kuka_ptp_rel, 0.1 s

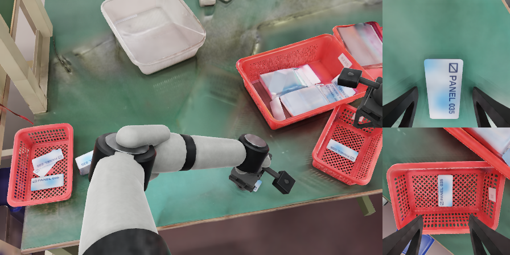R joints -43 83 -47 -112 29 50 -47, 397 -382 163, 11 10 -99, 73 -68 1, 51. L joints -61 2 -97 -82 -7 33 -53, 347 -97 12, 0 0 -100, -72 70 0, 59. Camera 24 112 850, 52 -9 -85, -17 -98 0

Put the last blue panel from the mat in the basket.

R: GRIP(51.1)
L: PTP_REL {A1 0.15, A2 -0.07, A3 0.01, A4 0.15, A5 -0.01, A6 0.04, A7 0.00}
L: GRIP(59.5)
